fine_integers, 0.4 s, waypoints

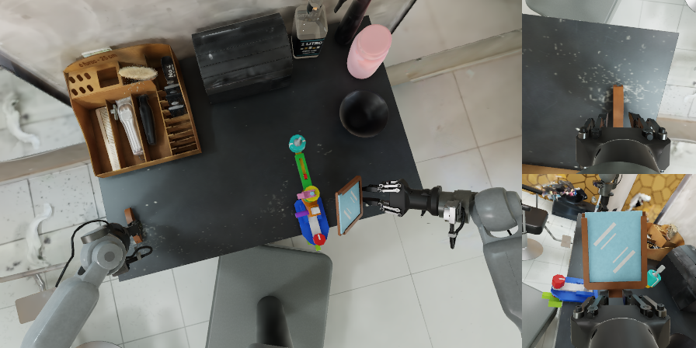R 522 -141 178, 1 83 -55, 88 25 40, 26. L 345 489 18, 17 10 -98, -50 86 0, 42. Camera 421 114 1150, 12 1 -99, 14 -99 1
52174,-14054,17796,-12533,-20631,-11180,2588,34483,48862,1802,-7661,28462,804,4165

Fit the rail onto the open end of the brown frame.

52150,-14065,17778,-12530,-20637,-11168,1146,34569,48891,1662,-7599,28502,728,384
